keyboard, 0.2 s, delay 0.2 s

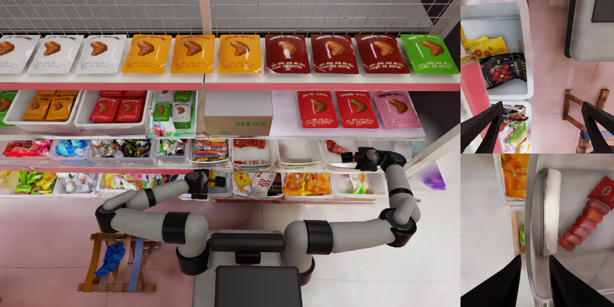R 547 1047 499, -5 99 16, 4 -16 99, 30. L -144 1119 419, 0 100 1, -2 1 -100, 89. Camera 1592, -1 88 47, 100 1 0

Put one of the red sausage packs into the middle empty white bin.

R> f9 w1 x1
